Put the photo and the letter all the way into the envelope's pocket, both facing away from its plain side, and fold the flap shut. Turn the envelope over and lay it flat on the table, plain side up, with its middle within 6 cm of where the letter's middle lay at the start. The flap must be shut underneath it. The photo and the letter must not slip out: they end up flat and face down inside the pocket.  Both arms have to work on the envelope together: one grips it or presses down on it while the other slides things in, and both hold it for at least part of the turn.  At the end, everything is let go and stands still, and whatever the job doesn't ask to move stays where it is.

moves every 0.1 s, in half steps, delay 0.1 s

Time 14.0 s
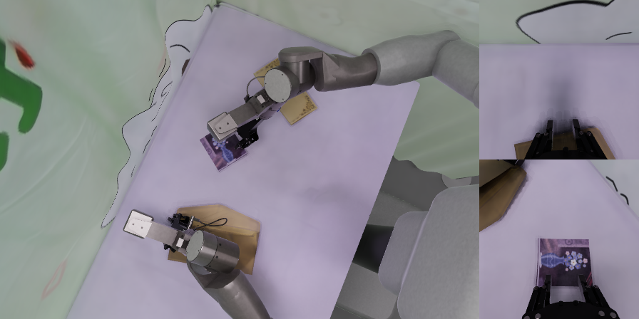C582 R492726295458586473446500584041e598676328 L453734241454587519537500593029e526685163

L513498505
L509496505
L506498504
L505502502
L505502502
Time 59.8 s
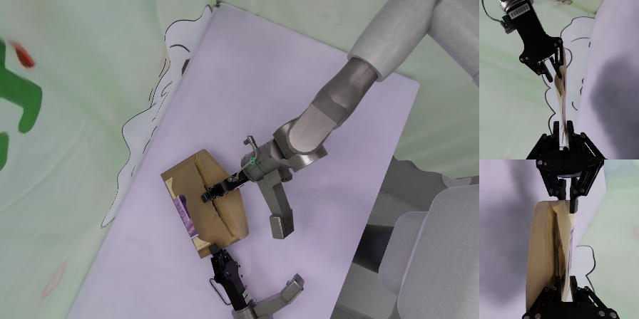C582 R478702256434568468439427470014e575641337 L482707232455500589530594515011e528653118

R500494496
R499486494
R520472504496502506500
R538462516492502512500
R555464528491500515500
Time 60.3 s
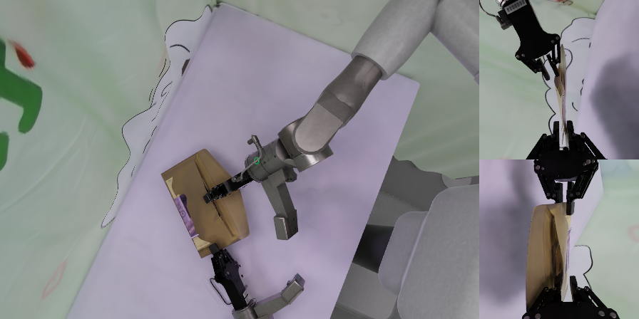C582 R482697257432565466442424471014e580640339 L482707232455500589530594516011e528653118

R561472531491500515500
R565476532491500515500
R567500531489500518500
R565522532487500524500
R554554526487502519500
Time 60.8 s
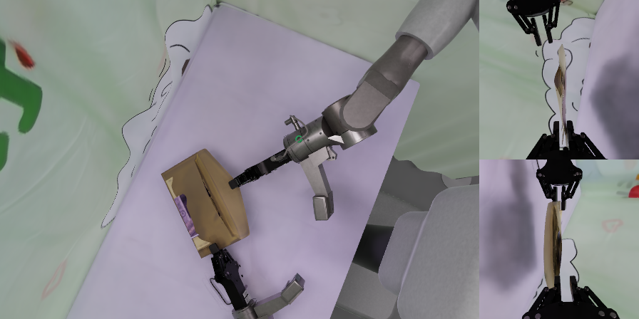C582 R496692264421547461459412478014e599642347 L482707232455500589530594516011e528653118

R539570517490502516500
R519572507492500512500
R507570501493500508500
R481546487495500504500e480540485
R463530477e465538481
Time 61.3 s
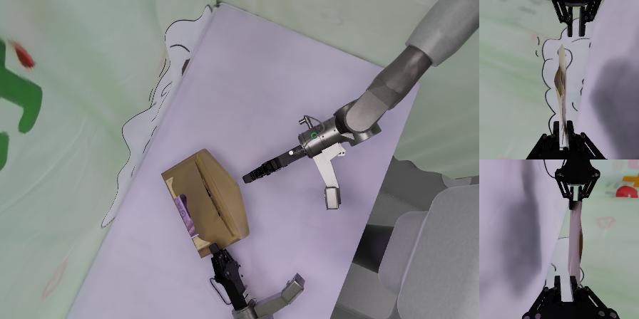C582 R499706266416535459469406484014e605649347 L482707232455500589530594516011e528653118

R459492477498500501511
R465474481498500501511
R469464486501500502523
R471464489501500502517
R469480486499500503526
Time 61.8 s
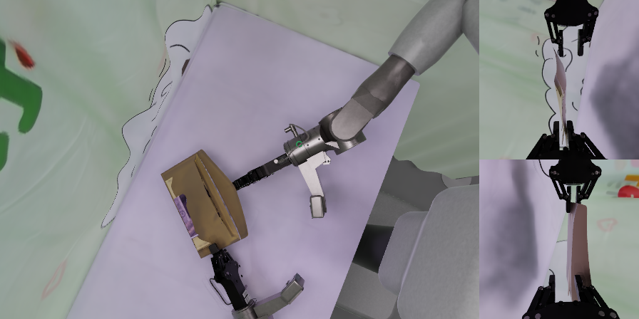C582 R491703261416535459469406485038e598652344 L482707232455500589530594516011e528653118

R465494481499500503517
R461508483500500500511
R464510484
R475506489
R480506490
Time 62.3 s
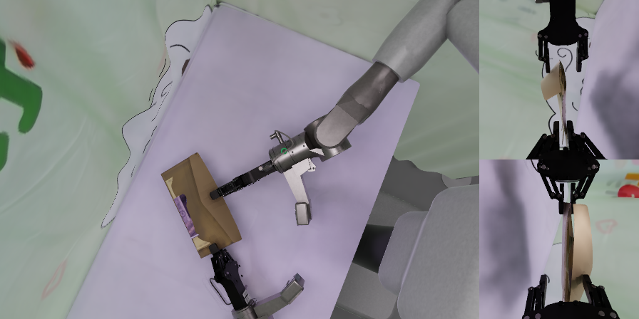C582 R483703258416534458469406485055e592654341 L482707232455500589530594516011e528653118

R480508490
R482508491
R485504491498500501493
R486502493498500501493
R486502493500500500495
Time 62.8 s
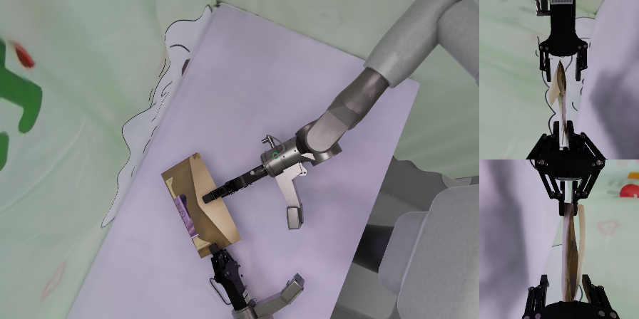C582 R479705256416534458469406485049e588656339 L482707232455500589530594516011e528653118

R489500494
R492496497500500500482
R495494498498500501482
R493492499498502501471
R492490497500502500481
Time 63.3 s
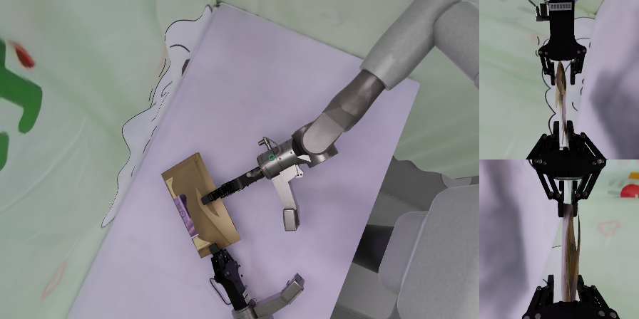C582 R478705255416534458469406485026e587656338 L482707232455500589530594515011e528653118

R495494498500500500474
R497498499500500500481
R497498499500500500481
R497498499500500500481
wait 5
R500496500497502488490 L498492501497502488490
R498494501494504478490 L497486499494504477490
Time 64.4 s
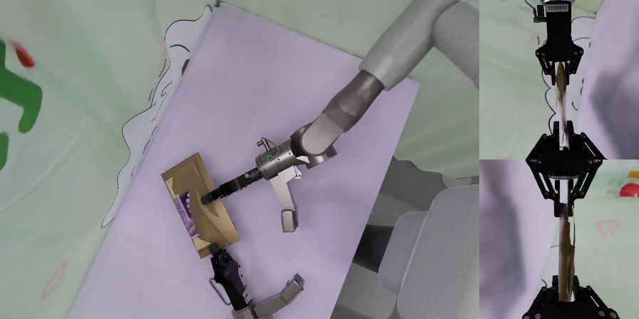C582 R477705255417538459465407486020e585655338 L482707232456503590534593514011e528651117

R496484500491506471490 L493472499492508468490
R497482499490508465490 L493470499491510462490
R496478500490512459490 L487464500491512458490
R494478501490514454490 L483464501491514456490
R493476503491516451490 L478464504492518453490
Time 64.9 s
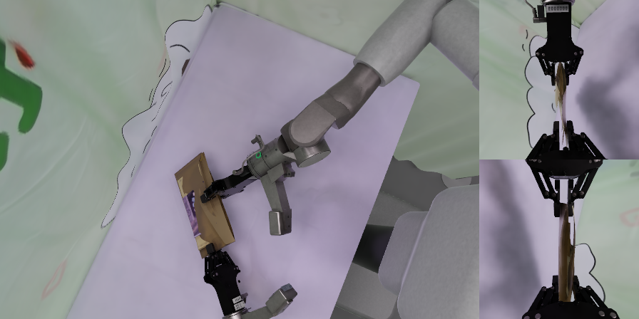C582 R478704255432563462433426498020e580650336 L481702232470525592567574502011e529642113

R494474507491520451490 L475466507493520451490
R494476511493524451490 L473470513494522450490
R494478516496526449490 L471476518496524449490
R498482525499526450490 L473484528500526452490
R503484531501528453490e456468467 L476492533501528453490
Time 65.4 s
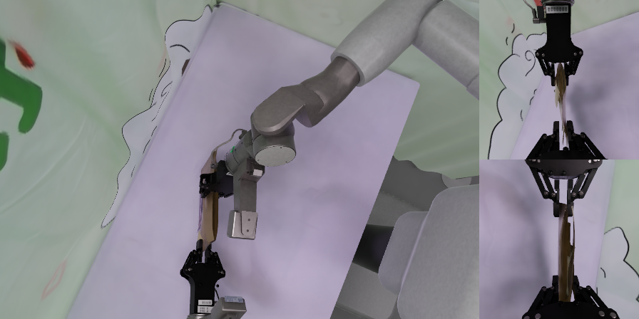C582 R480700258462587469408467519020e569643331 L477698236506536593592533481011e524642118

R510490541503526459490e469470477 L488500545503526459490
R516494548503524463490 L494504553503522463490
R525498559502518471490 L509508562501516469490
R531502563500514476490 L519508566500512476490
R531504558497508484490 L525506559497506484490
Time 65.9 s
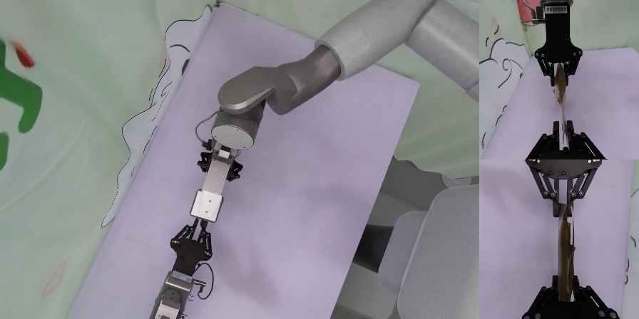C582 R486699271486596474407496536020e564636328 L478699249533529590593504464011e512651133

R528506551495504489490e523476527 L526504552494502487490
R518504529497502495490e515478517 L516502530495502494490e498512514
R506500513 L506500513e501510506
hold
hold
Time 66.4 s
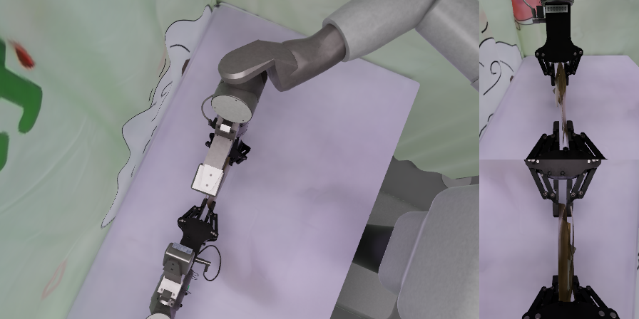C582 R489700277490596473407501538020e567633332 L481699255535530589593499463011e510654138

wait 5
L502500499500500500516
L500500500500500500516
L500500500500500500513
hold
hold
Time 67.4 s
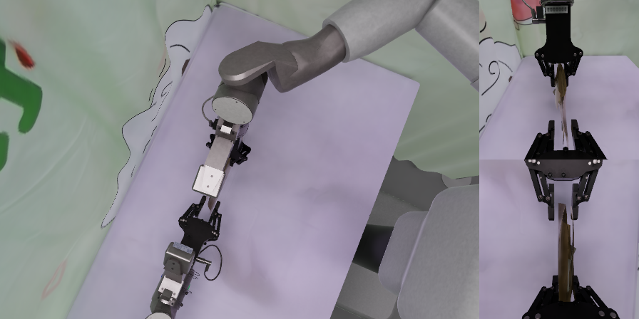C582 R489700277490596473407501537020e567633332 L482699256536529589593499463025e510654138

hold
hold
L497498493500498500515
L494496487500498500515
L491494480500500500510
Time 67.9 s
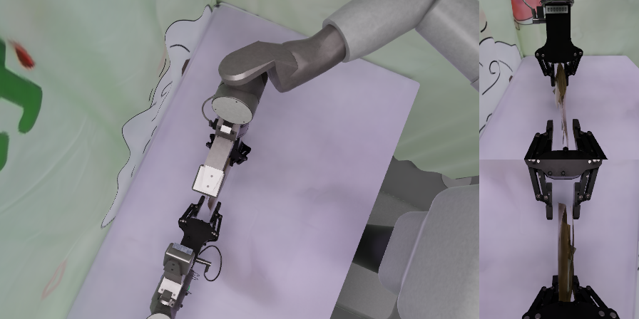C582 R489700277490596473407501537020e567632332 L481699254535530589593498464038e511653137

L491492476
R507500515490506493490e508482507 L480486456500498500500
R513500529483514488490e516482515 L474478439501496502500
R513502547482526484490 L472474429501486502500
R514502535478532481490 L478474429500480500500
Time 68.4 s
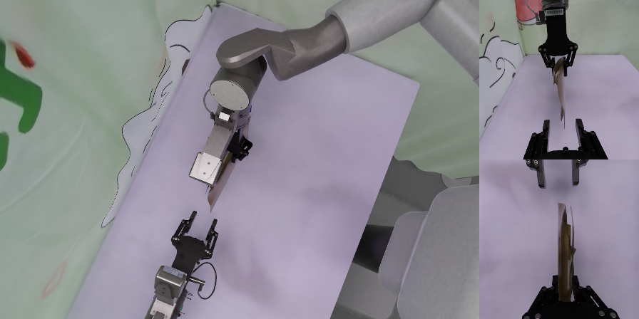C582 R491700281494593464411512545020e570632334 L477695243532529590594499467039e515649130

R514504526471540480490 L488478431500472500500
R514506520469546481490 L493480433498466501500
R514510516467552482490 L502482437498466501500
R516512510466556483490e561552527 L502482442499470498500
R521516508463562486490e581568528 L505488458499478498500
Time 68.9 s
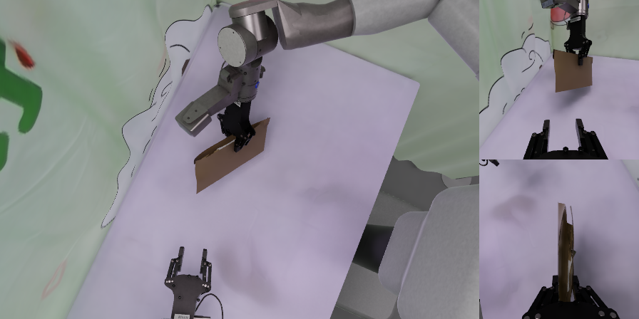C582 R494700285487581443441540570020e582642339 L473690227506529596600499494039e526641115

R524518509465564490490 L504494472500486500500
R530522508464568493490 L506498489
R533524505463572495490 L504502494
R537530509463576497490
R544534515466580498490e643512509
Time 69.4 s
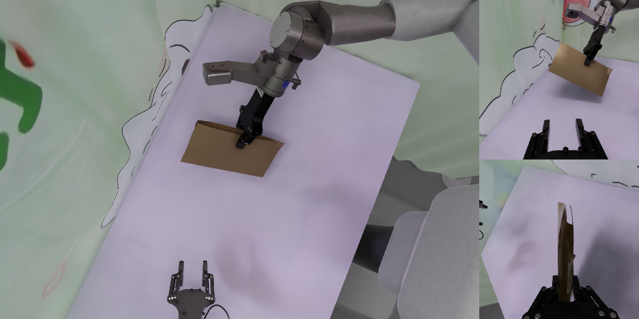C582 R496702288450562439489566575020e606657343 L474689224500529596600499500039e531636111

R550538519471578500490e630488506
R550538517474574501490
R550540519475574503490
R549538521475572503490
R550538523477570502490
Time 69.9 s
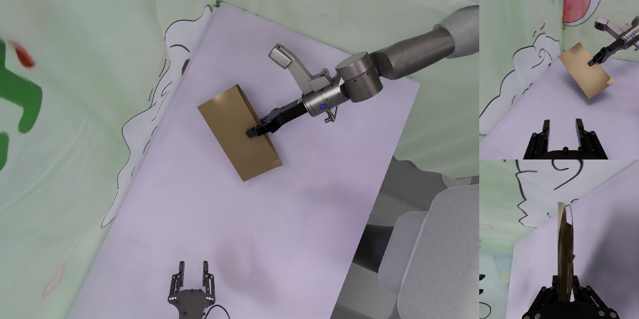C582 R504709296415546477531582548020e631659341 L474689224500529596600499500039e531636111

R546536527478568501490
R544536528478564501490
R539534533479562503490e520564453
R537534538479558503490e518566448
R535530541478556504490
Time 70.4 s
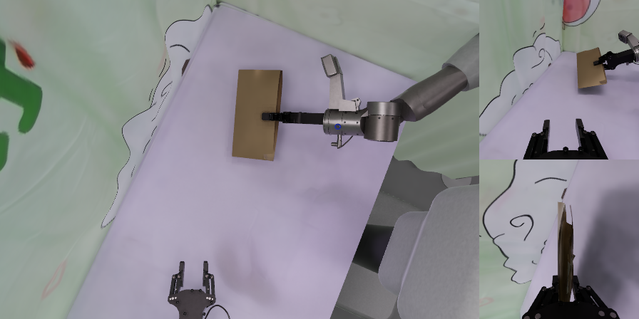C582 R513716308413543522546588510020e637669333 L474689224500529596600499500039e531636111

R531528547482550504490
R527524549484546503490
R524522548484542503490e519548441
R521518545485536505490e524548432
R524520542486532502490
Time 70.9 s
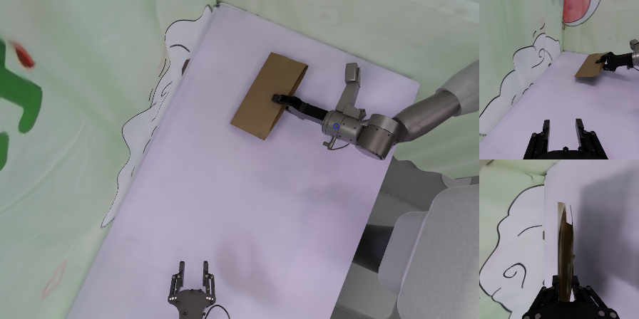C582 R520721321425545549540589479020e639680321 L474689224500529596600499500039e531636111

R523518540489528501490
R510520522494516501490e515528447
R503526505e521528440
R508530498
R506522499
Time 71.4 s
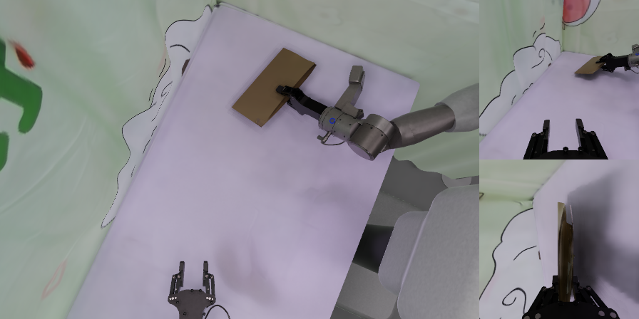C582 R522726326431547555537588470020e643687310 L474689224500529596600499500039e531636111

R503510501e509508476
R500504500e508506479
R503502501
hold
hold
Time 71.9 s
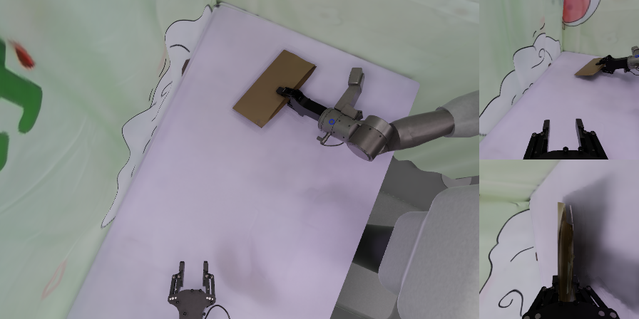C582 R522727326432547555537588470020e644688307 L474689224500529596600499500039e531636111

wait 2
R500496500500500500514
R500492500500500500509
R496490502499500498519e502506486
R495488504497500497512e499508483
R499496503493500494517
R500500500491500491510
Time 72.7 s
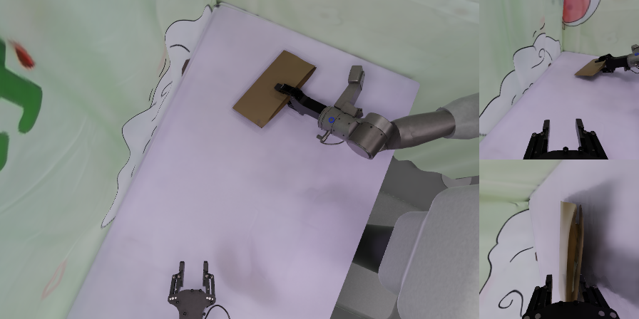C582 R522726326433551554540586467042e643689305 L474689224500529596600499500039e531636111

R498502501493500490513
R496500502493500490508e489510490
R502506495491498491505e496510482
R507504492490502492500
R519504484494500492500
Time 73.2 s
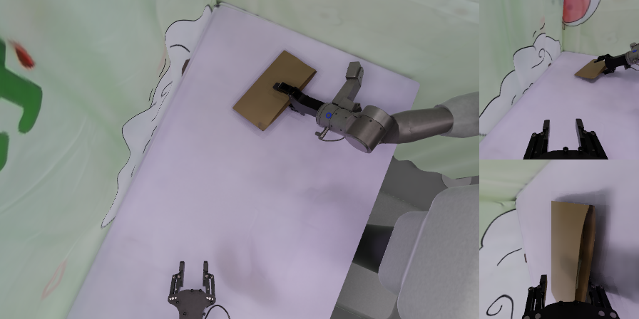C582 R524729325439562549548578461054e643690304 L474689224500529596600499500039e531636111

R522498481496500495500
R535500471e531498472
R540500466e539498460
R529504473
R514494487
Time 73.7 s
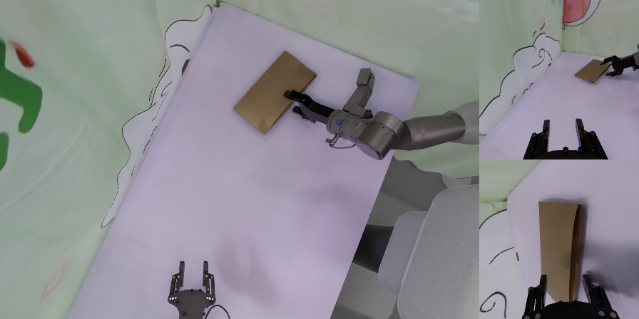C582 R531729319440564548550576459054e647689300 L474689224500529596600499500039e531636111

R506482495501500502500
R506466493509500509500e523496474
R507456492514498516500e533494463
R507468492509500514500
R507478497507500510500
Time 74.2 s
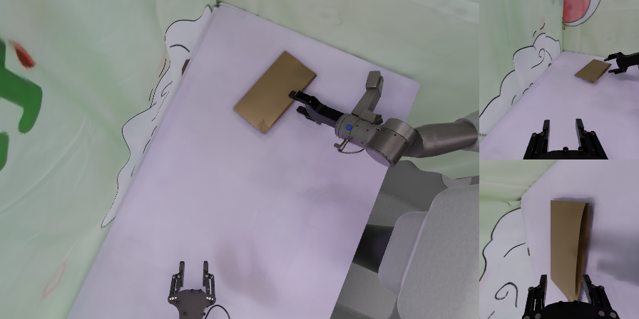C582 R532721318435556552543583465054e652688296 L474689224500529596600499500039e531636111

R504488498504500505500
R503498497e505500487
Re501502488
hold
hold
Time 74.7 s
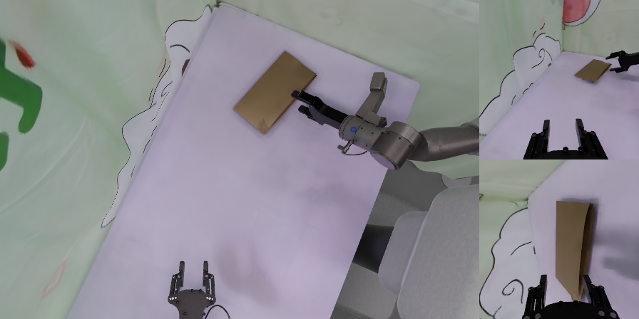C582 R532719318434553553542585467054e654687293 L474689224500529596600499500039e531636111

hold
hold
hold
hold
hold
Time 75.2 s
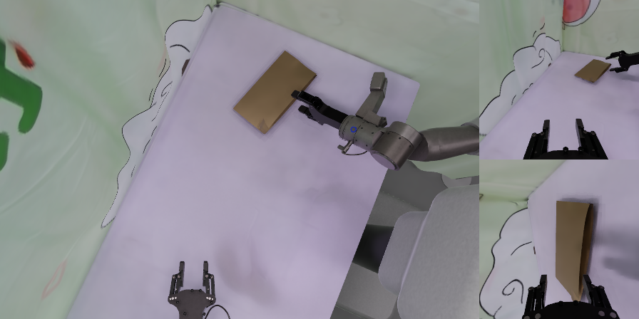C582 R532719318434553553542585467054e654687293 L474689224500529596600499500039e531636111

hold
hold
hold
hold
hold
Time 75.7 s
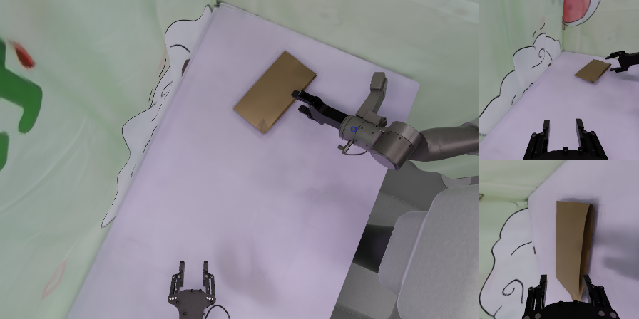C582 R532719318434553553542585467054e654687293 L474689224500529596600499500039e531636111

hold
hold
hold
hold
hold
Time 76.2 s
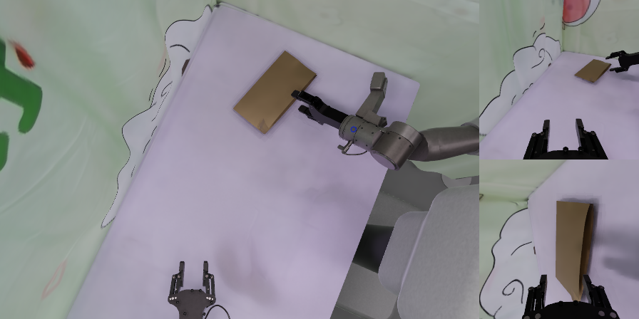C582 R532719318434553553542585467054e654687293 L474689224500529596600499500039e531636111

done
